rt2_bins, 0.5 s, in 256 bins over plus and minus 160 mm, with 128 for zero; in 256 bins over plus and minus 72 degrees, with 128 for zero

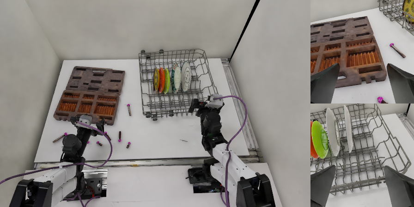R 316 -307 187, 98 -16 -6, -17 -98 -10, 85. L 293 230 145, 95 -31 0, -31 -95 -8, 85. Camera -166 -9 984, 52 -7 -85, -10 -99 2

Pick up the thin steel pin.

0 106 142 102 115 160 148 26 151 81 121 126 157 123 42
